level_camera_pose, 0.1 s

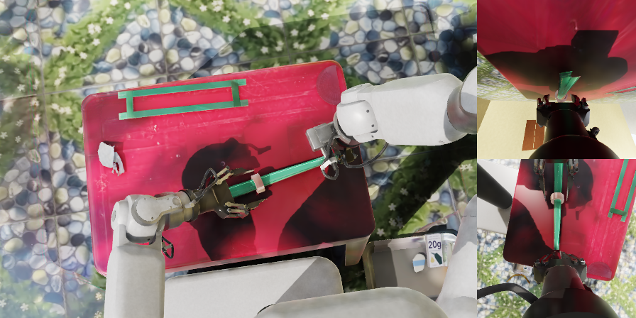R 205 1336 331, -6 100 -2, -39 0 92, 15. L 40 1336 262, 80 51 33, -38 1 92, 69. Camera 1357, 0 97 23, 100 0 0
R551834333494600498461500592015 L510834315580551533462501592069

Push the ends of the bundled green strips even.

R553826333495600498461500592040 L507826315580550533462500592070
